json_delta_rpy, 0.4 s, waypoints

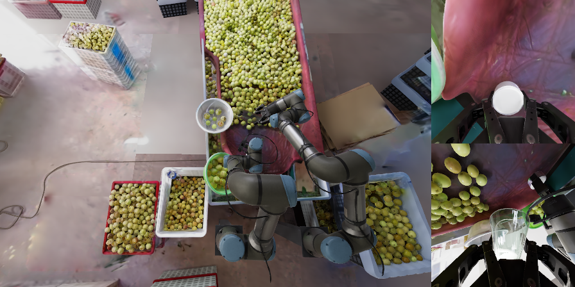R 724 95 234, -31 78 -54, -94 -17 29, 62. L 525 92 42, 1 -4 -100, 87 -49 3, 63. Camera 205 330 1432, 28 1 -96, 2 -100 0

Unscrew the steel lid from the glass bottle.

{"right": {"position": {"x": 0.0, "y": -0.1, "z": -0.3}, "grip": 0.24}, "left": {"position": {"x": -13.0, "y": -9.6, "z": -15.2}, "rotation": {"roll": 2.0, "pitch": -0.6, "yaw": -0.5}, "grip": 0.26}}
